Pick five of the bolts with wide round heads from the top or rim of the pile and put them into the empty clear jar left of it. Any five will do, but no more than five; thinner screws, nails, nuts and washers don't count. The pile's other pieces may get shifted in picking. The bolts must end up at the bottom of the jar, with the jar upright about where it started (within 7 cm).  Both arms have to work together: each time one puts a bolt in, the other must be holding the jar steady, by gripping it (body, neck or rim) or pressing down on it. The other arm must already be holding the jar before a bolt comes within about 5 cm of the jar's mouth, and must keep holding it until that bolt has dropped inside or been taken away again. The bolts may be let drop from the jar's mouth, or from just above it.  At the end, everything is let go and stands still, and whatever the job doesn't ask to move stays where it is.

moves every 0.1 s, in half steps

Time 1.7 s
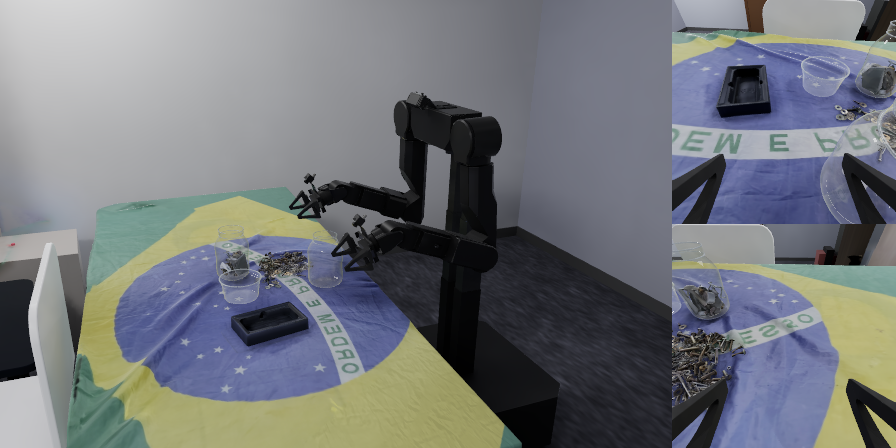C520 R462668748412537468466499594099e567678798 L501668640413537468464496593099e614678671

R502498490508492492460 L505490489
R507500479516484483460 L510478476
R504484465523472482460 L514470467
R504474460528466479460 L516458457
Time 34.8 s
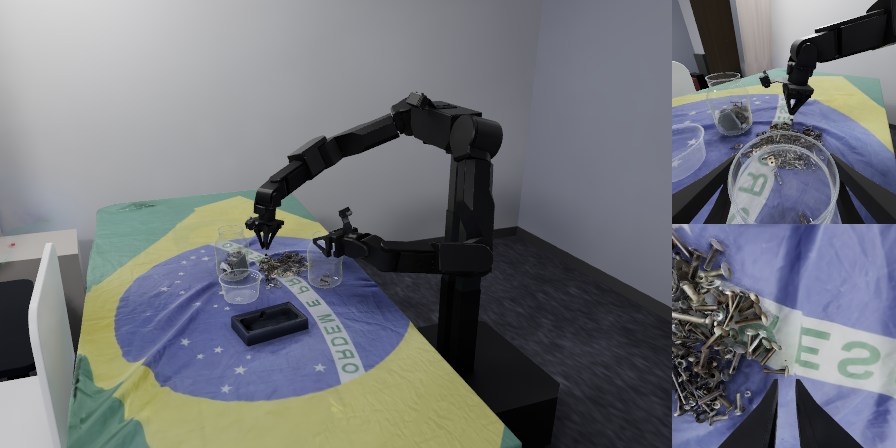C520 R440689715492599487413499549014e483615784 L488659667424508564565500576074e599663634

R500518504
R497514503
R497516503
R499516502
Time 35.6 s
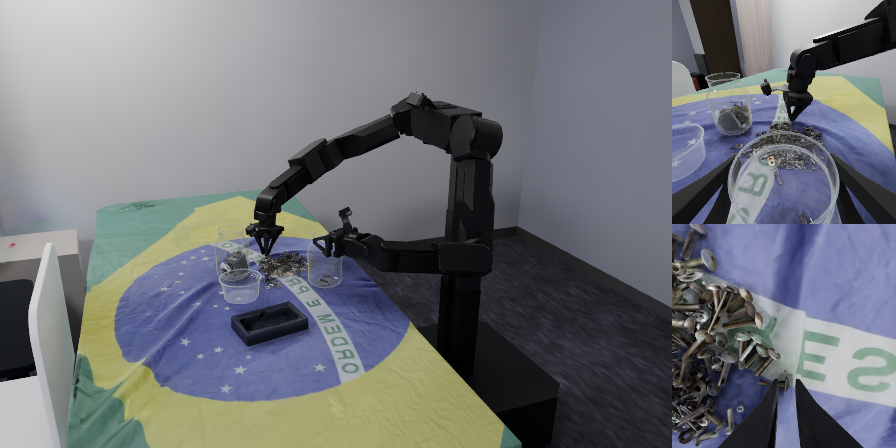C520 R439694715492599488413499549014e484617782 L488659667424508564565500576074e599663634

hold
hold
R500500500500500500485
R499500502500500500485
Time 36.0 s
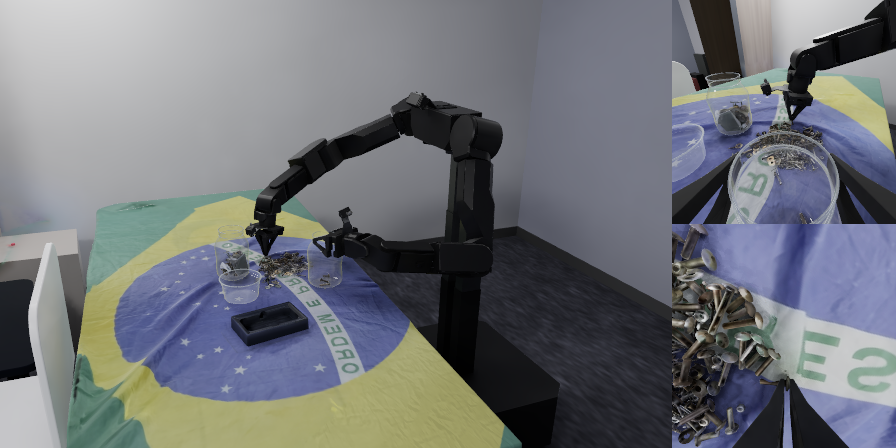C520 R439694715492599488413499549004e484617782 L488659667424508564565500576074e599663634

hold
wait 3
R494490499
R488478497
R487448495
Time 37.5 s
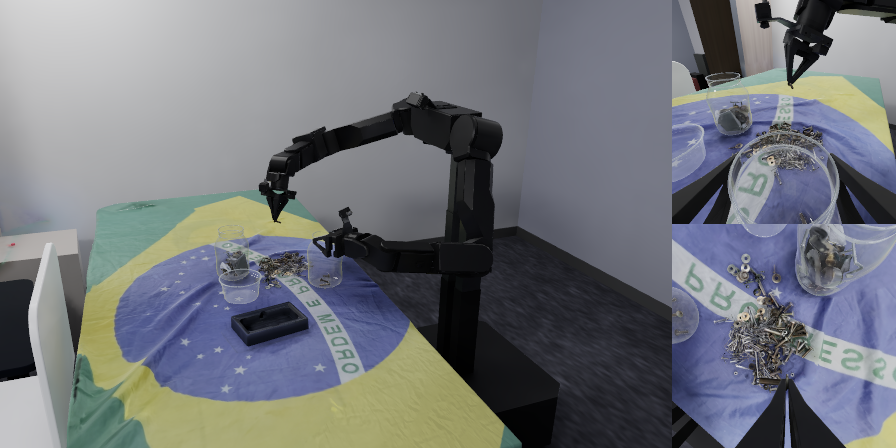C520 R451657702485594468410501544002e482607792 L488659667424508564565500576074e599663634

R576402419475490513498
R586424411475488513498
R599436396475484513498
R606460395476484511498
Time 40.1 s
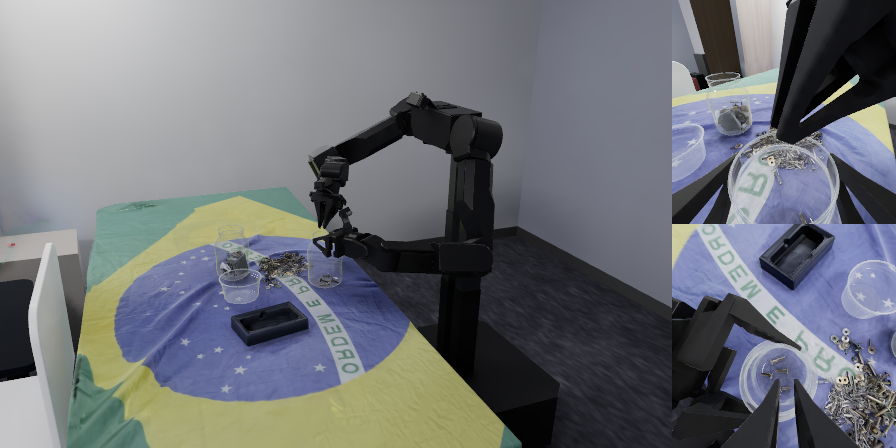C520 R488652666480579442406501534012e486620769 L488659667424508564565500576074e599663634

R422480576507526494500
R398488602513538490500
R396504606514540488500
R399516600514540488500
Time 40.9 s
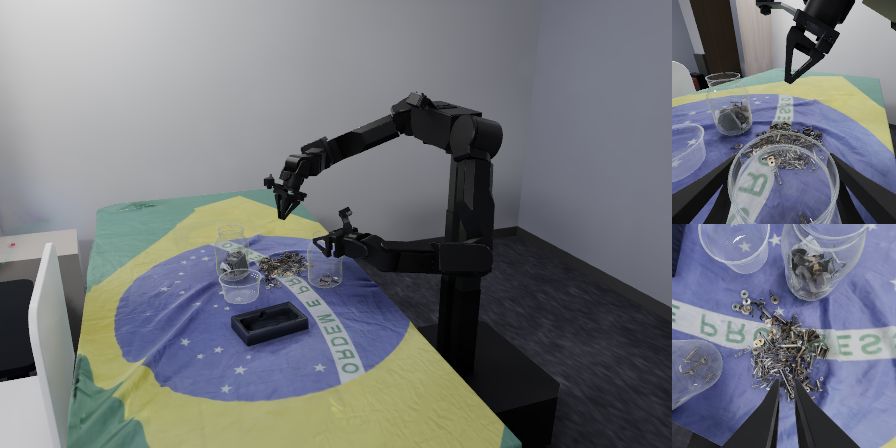C520 R454657698471591470434504575012e484616786 L488659667424508564565500576074e599663634

R429608585518544484500
R441630582519546482500
R468622556517536486500
R488604528514528488500
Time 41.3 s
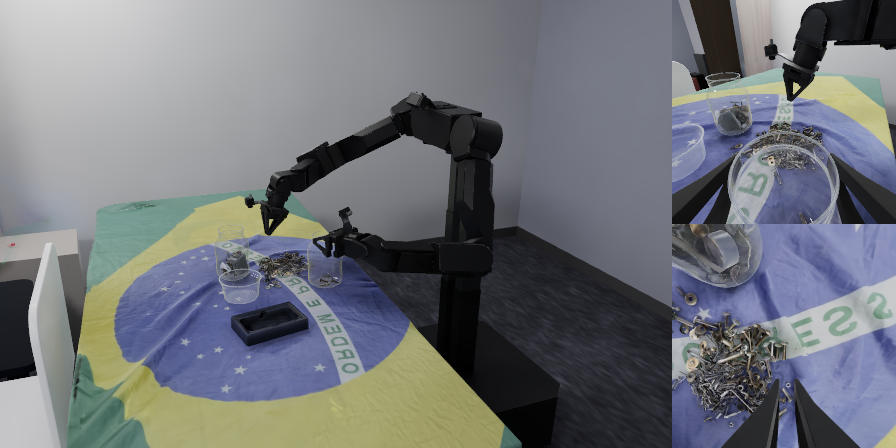C520 R442676711473595487459501591012e485621786 L488659667424508564565500576074e599663634

R505574504508512492500
R510562502504502495500
R505552513
R506546516
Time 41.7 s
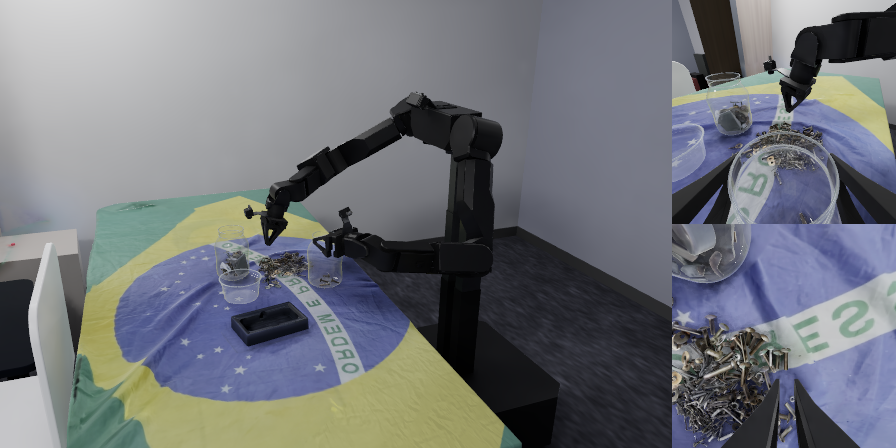C520 R442683710474596489461500592012e487625782 L488659667424508564565500576074e599663634

R509538508
R512532503
R512526503
R511522505
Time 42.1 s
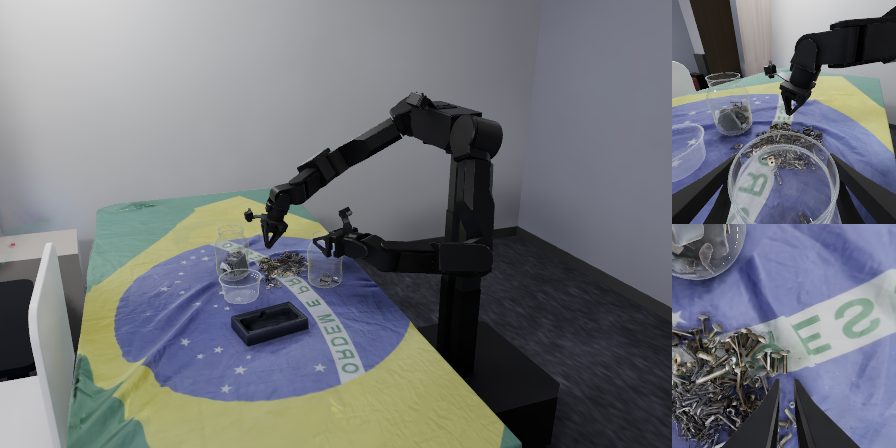C520 R442686710474596489461500592012e487626782 L488659667424508564565500576074e599663634

R508520506
R508520506
R508516506
R506508502
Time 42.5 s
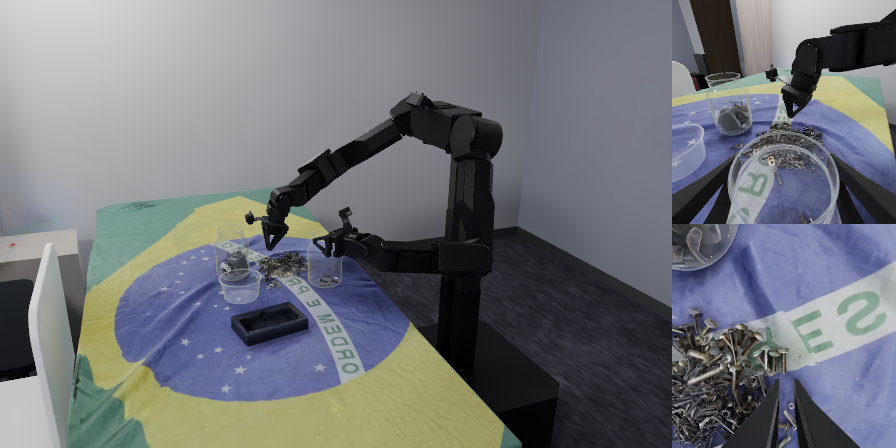C520 R443688711475596490461500592012e488627782 L488659667424508564565500576074e599663634

hold
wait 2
R496512498
R494522498
R494528499
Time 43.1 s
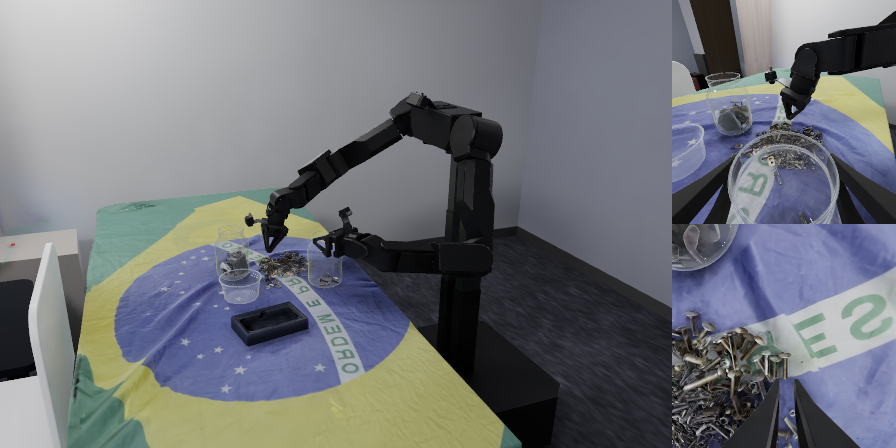C520 R443690710475596489460500592012e488628781 L488659667424508564565500576074e599663634

R497526503
R497518503
R497516501
R498512499
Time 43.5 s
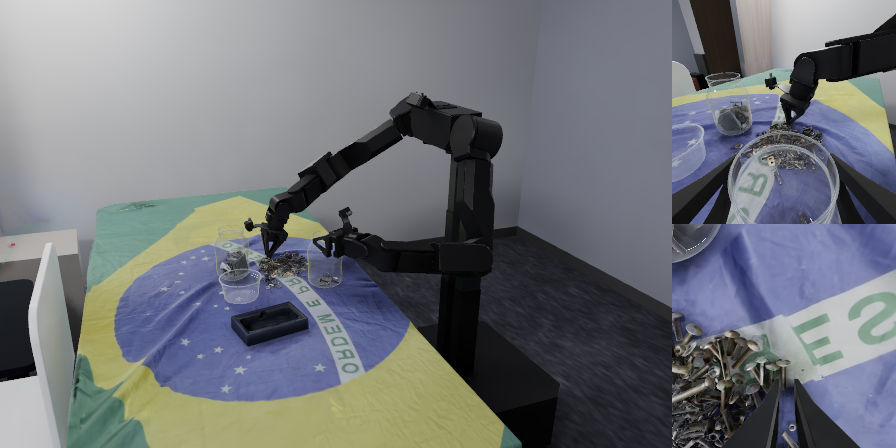C520 R442694711475596490461499592012e489629780 L488659667424508564565500576074e599663634

R500514500
R500514500
R499510502
hold
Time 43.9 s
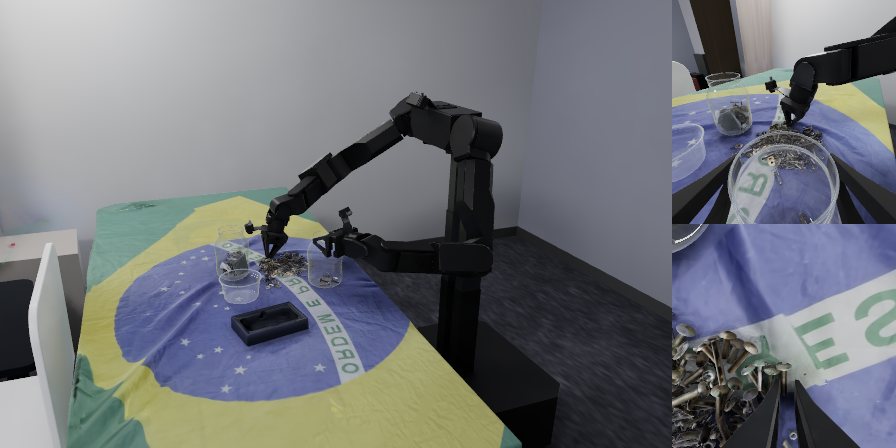C520 R442696711475596490461499592012e489630780 L488659667424508564565500576074e599663634

hold
hold
hold
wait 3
R500502500500500500488
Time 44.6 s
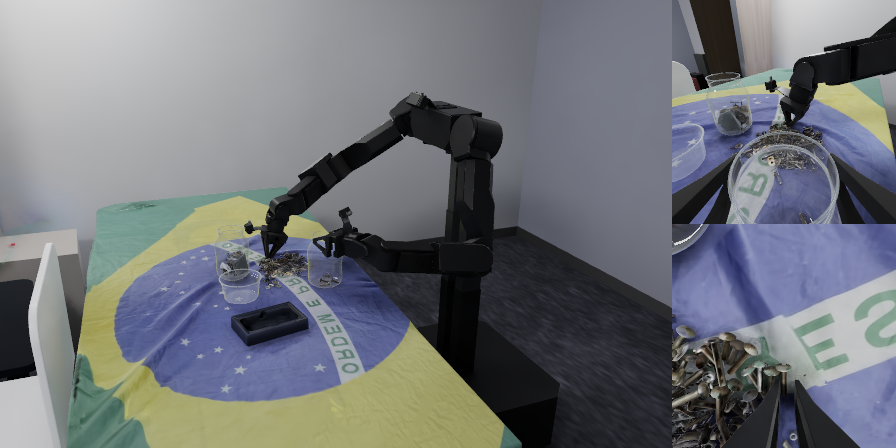C520 R442696711475596490461500592008e489630779 L488659667424508564565500576074e599663634

R500502500500498500488
hold
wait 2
R493490501
R487476499
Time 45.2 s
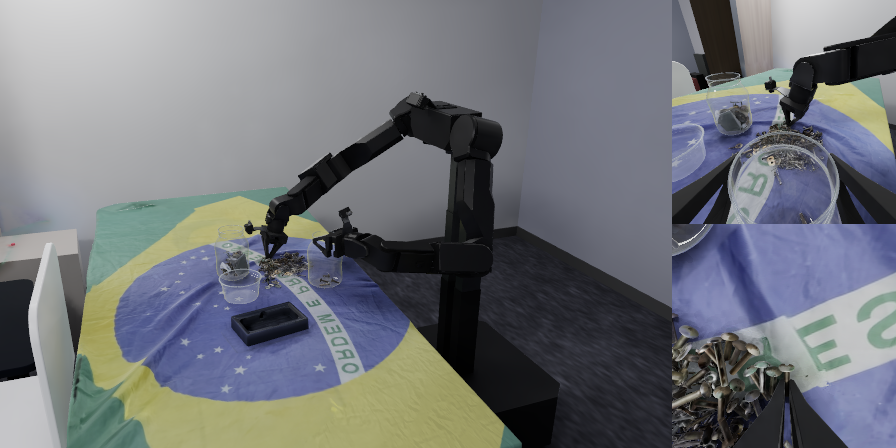C520 R442696710476596489460500592004e489630780 L488659667424508564565500576074e599663634

R486446496
R491422496498498504496
R493378482490482513496
R496354483486468518496
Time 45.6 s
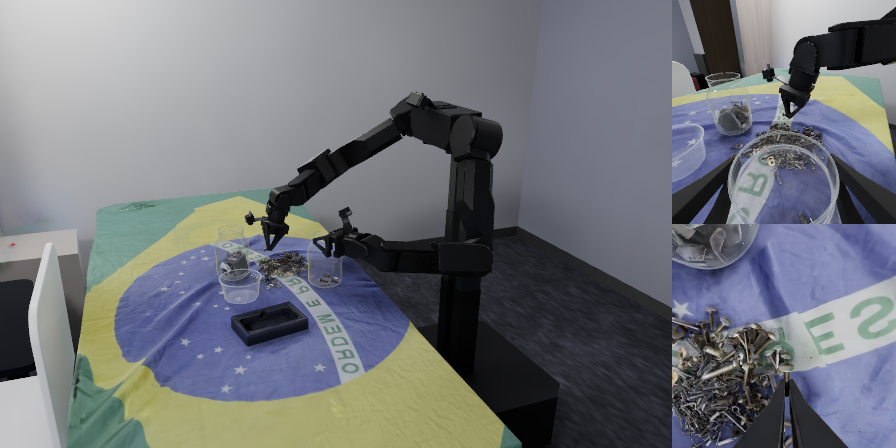C520 R444687708478597487458502591004e487627781 L488659667424508564565500576074e599663634

R509352480485464520496
R521356470485464520496
R543366449486462518496
R550370443483464519496
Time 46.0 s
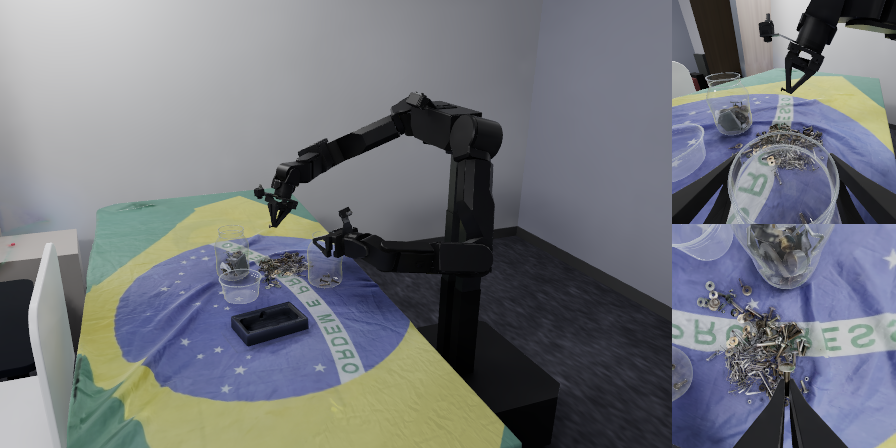C520 R451662702474592472435504576004e484617788 L488659667424508564565500576074e599663634

R560384436483464519496
R569398434484464517496
R578420424484464517496
R589432414484462517496
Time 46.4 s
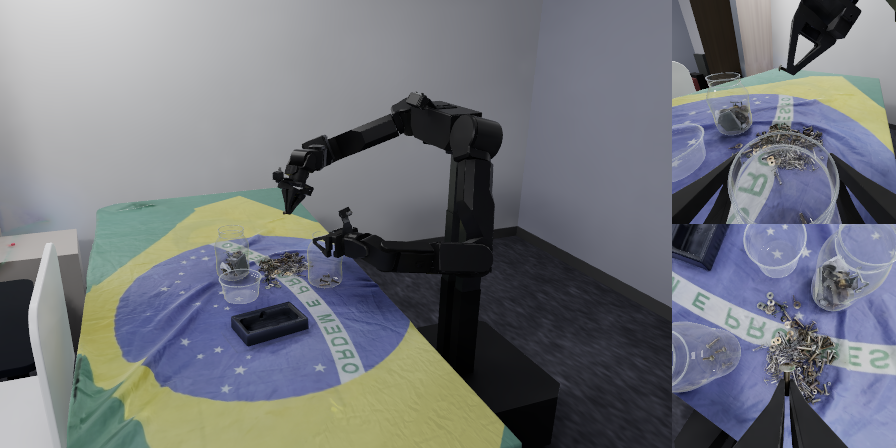C520 R464649690475587458419505559004e483614786 L488659667424508564565500576074e599663634

R601456402483460519496
R600472403485462520496
R600506412489468515496
R596526417491472511496
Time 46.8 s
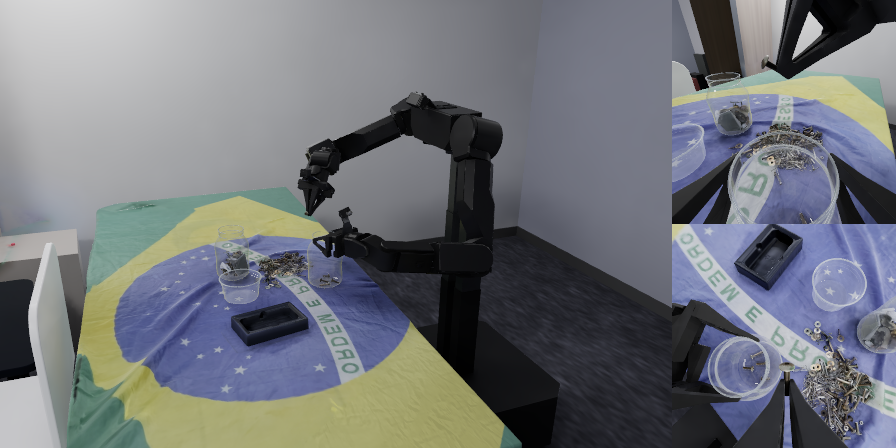C520 R481645672476579444408501540004e484617775 L488659667424508564565500576074e599663634

R577542442496482505496
R551538463501494503496
R518514484
R506502492
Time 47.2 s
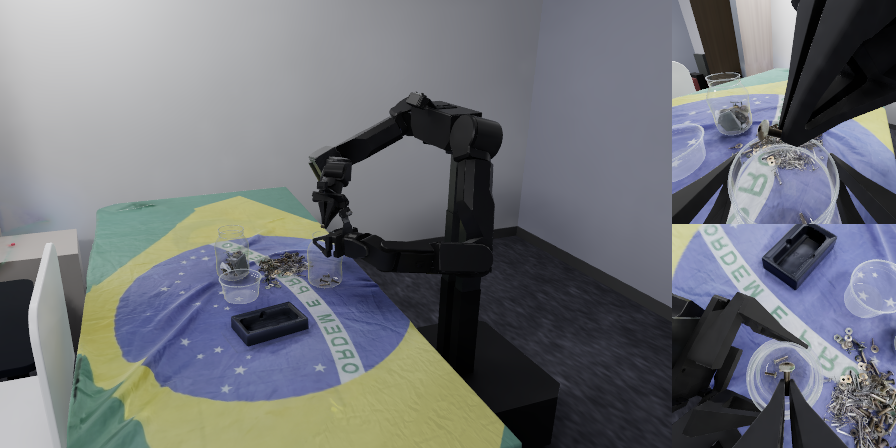C520 R490651665479579442406501534004e486621768 L488659667424508564565500576074e599663634

hold
hold
hold
R500496500
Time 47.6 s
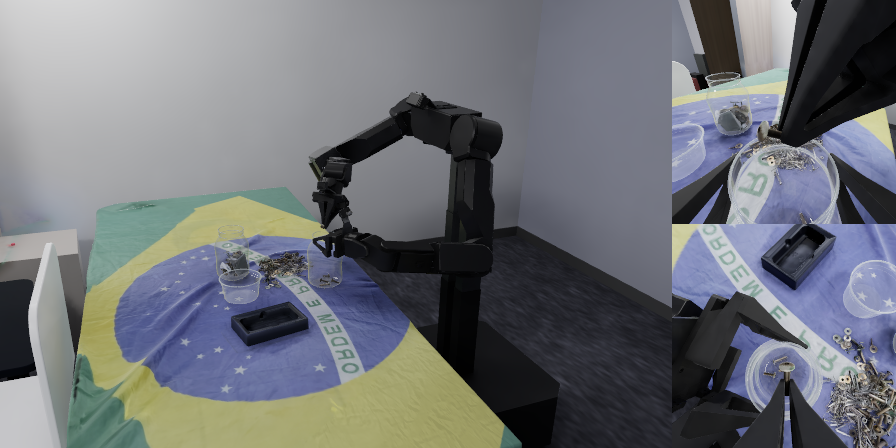C520 R490652665479579442406500535004e486621768 L488659667424508564565500576074e599663634

R500496500
R500494500
R500496500
hold
R500498500500500500518
R500498500500500500518
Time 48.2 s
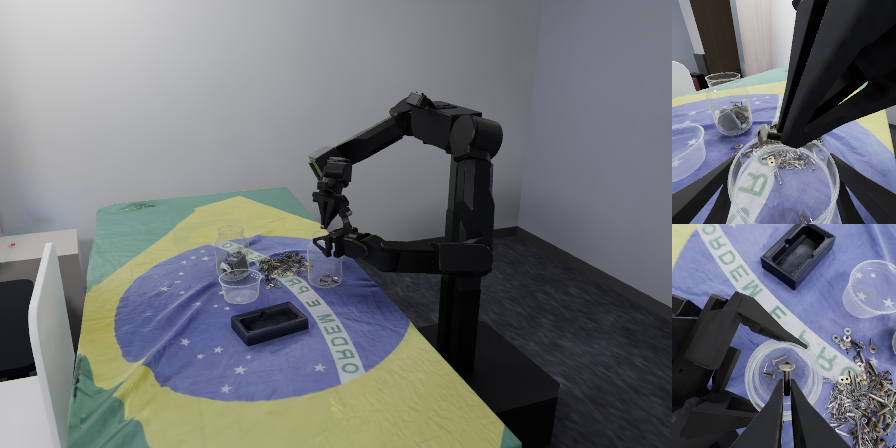C520 R490652665478579442406500535012e486621768 L488659667424508564565500576074e599663634

R500500500500500500515
hold
hold
hold
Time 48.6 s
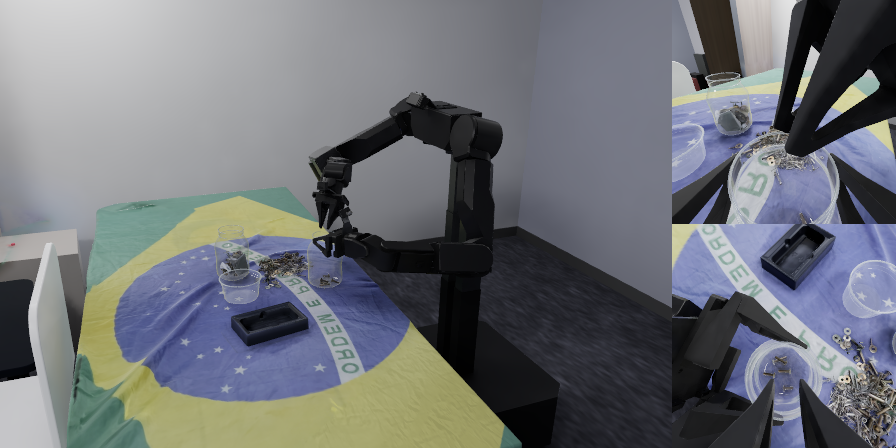C520 R490652665478579442406500535020e486621768 L488659667424508564565500576074e599663634

hold
hold
R496488514 L500500500500500500527
R492476529 L500500500500500500527
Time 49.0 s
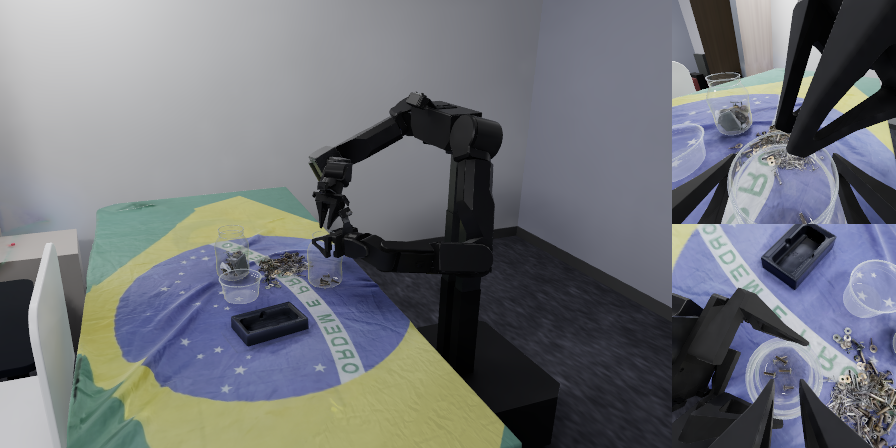C520 R491651666479579442406500534020e486621769 L488659667424508564565500576089e599663634

R483462551 L503500497500500500520
R464454574 L509500493
R459456585 L526502479
R467462584 L542502463
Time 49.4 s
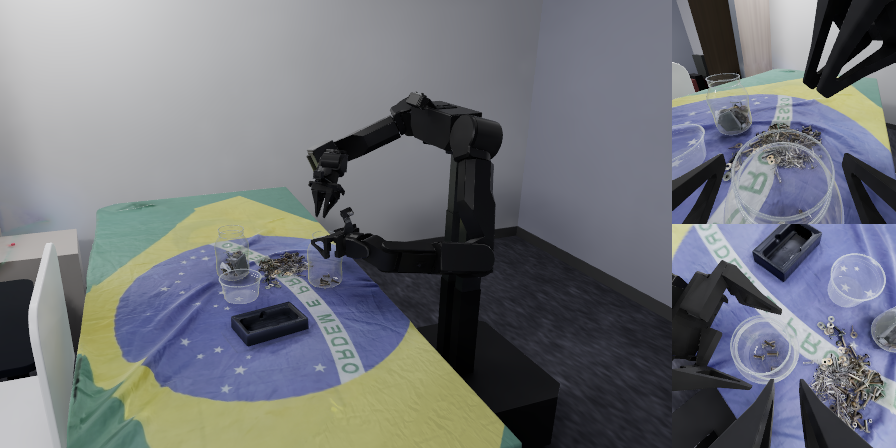C520 R487646678479579443406500534020e484618781 L490659665424508565565500576099e601662632

R472470581 L561506448
R469472583 L572504444
R474478567 L562502450
R481482549 L550500460
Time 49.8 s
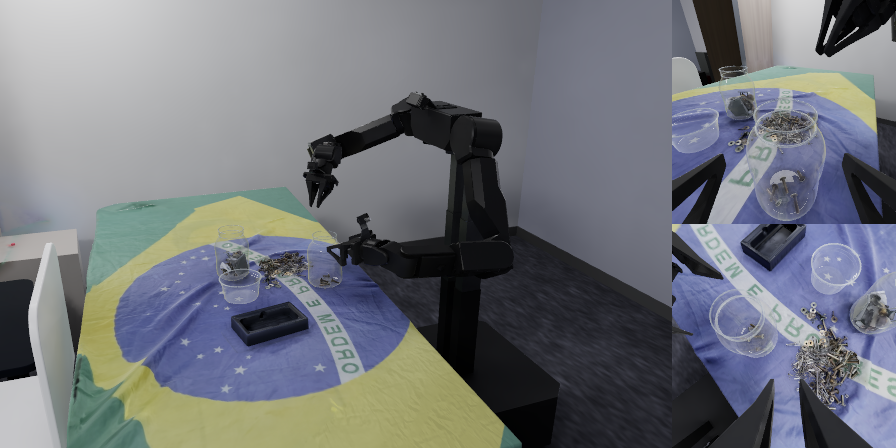C520 R482643691478579443406499535020e485616794 L501660655424509565565500576099e611658628

R495488522 L530498480
R497490512 L520500489
R496494509 L512500497
R497494507 L508500497
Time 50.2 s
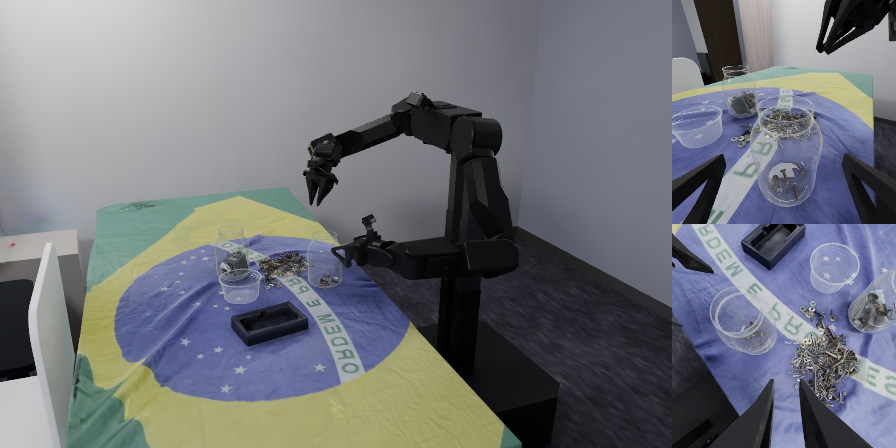C520 R482642693478579442406499534020e485615796 L504660652424509564565500576099e614657626

R496494509 L506500501
R495496507 L506500501
R496498505 L506500501
L506500501
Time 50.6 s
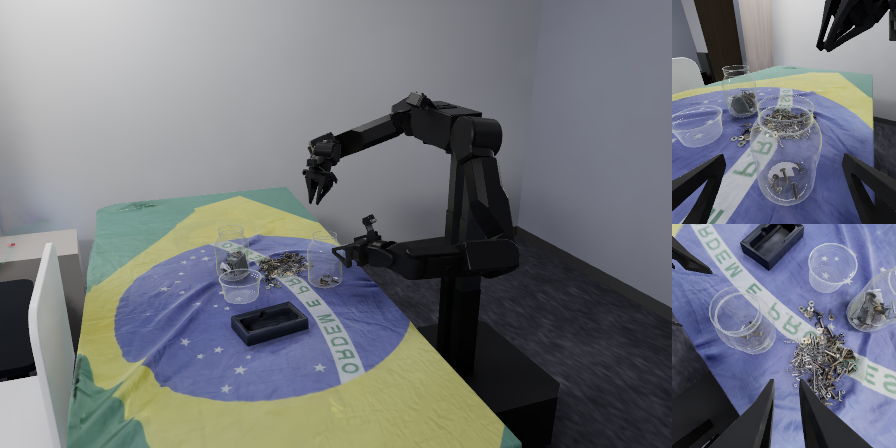C520 R482642694478579442406500535020e485615797 L505660652424509564565500576099e615657626

L504498502
L502498501
hold
hold
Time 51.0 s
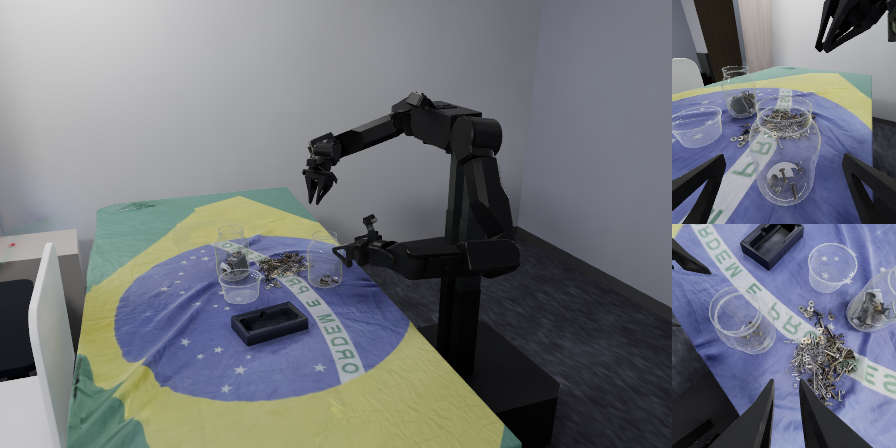C520 R482642694478579442406500535020e485615798 L505660652424508565565500576099e615657626

hold
hold
hold
hold
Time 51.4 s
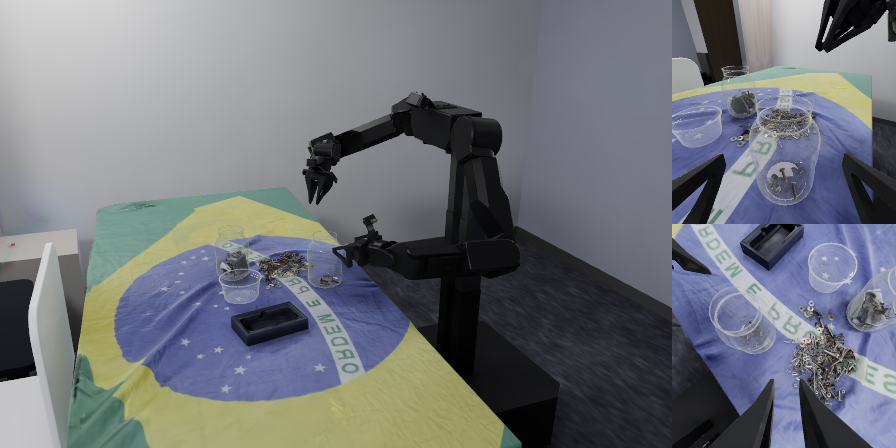C520 R482642694478579442406500535020e485615798 L505660652424509565565500576099e615657626

hold
hold
hold
hold
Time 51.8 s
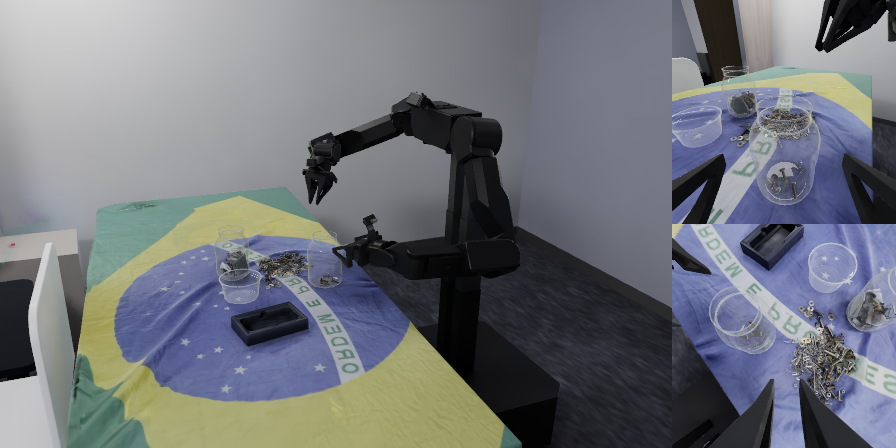C520 R482642694478579442406500535020e485615798 L505660652424509565565500576099e615657626

hold
hold
hold
hold
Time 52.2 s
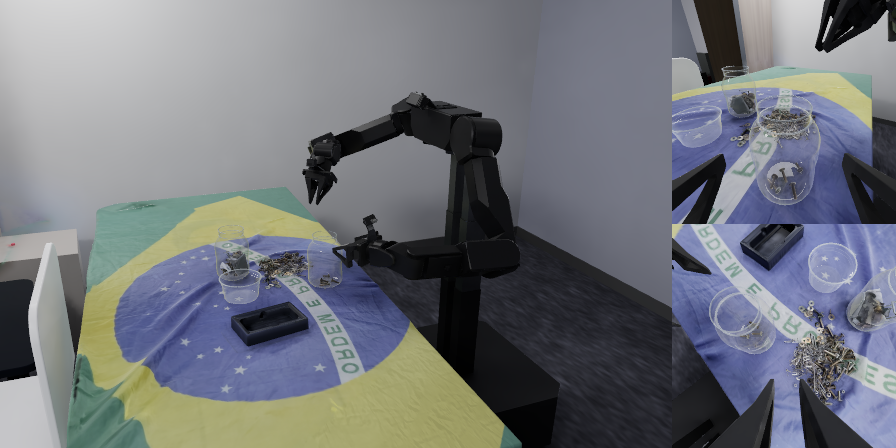C520 R482642694478579442406500535020e485615798 L505660652424509565565500576099e615657626

done
